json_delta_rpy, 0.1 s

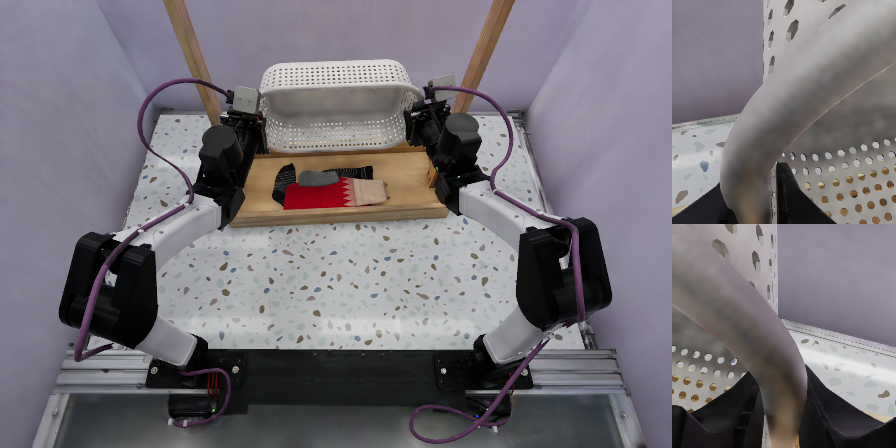R 508 -157 252, 96 29 -2, 29 -96 5, 13. L 483 178 255, 99 -16 1, -16 -99 -5, 14. Camera -112 11 859, 48 0 -88, 0 -100 0

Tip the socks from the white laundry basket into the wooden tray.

{"right": {"position": {"x": -12.9, "y": -0.7, "z": -1.4}, "rotation": {"roll": -0.3, "pitch": 4.8, "yaw": -0.2}, "grip": 0.00}, "left": {"position": {"x": -12.6, "y": -0.4, "z": -1.6}, "rotation": {"roll": -0.5, "pitch": 4.8, "yaw": 0.1}, "grip": 0.00}}
